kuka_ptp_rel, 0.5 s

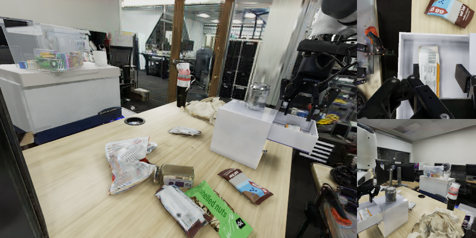R joints -17 -23 -31 -158 9 125 45, 260 -186 187, 6 37 -93, 100 -10 2, 53. Camera 367 389 334, 38 -84 -39, -88 -45 10

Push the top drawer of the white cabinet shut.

PTP_REL {A1 0.06, A2 0.24, A3 -0.03, A4 0.18, A5 0.10, A6 -0.20, A7 -0.34}
GRIP(52.4)
